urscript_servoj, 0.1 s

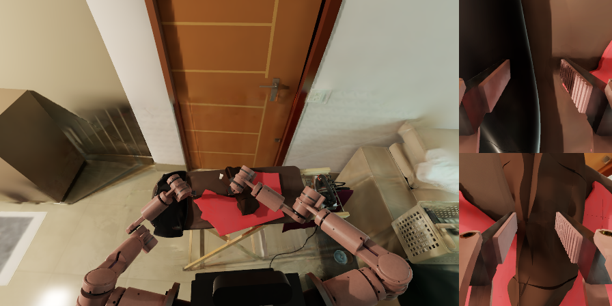R joints -12 110 56 -34 12 85 28, 525 -23 88, 48 -5 -87, 32 -92 23, 43. L joints -131 -89 126 -88 -19 103 -52, 528 258 27, 26 -1 -96, -4 -100 0, 54. Camera -58 46 1129, 62 -4 -78, -7 -100 -1
servoj([-0.2161, 1.9116, 0.9704, -0.5865, 0.2138, 1.4756, 0.4946]) # right
rq_move(119) # right
servoj([-2.2792, -1.5529, 2.1922, -1.5291, -0.3347, 1.7942, -0.9060]) # left
rq_move(85) # left

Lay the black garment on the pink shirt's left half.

servoj([-0.2152, 1.9119, 0.9695, -0.5873, 0.2139, 1.4767, 0.4943]) # right
rq_move(126) # right
servoj([-2.2848, -1.5545, 2.1937, -1.5225, -0.3371, 1.7971, -0.9029]) # left
rq_move(87) # left
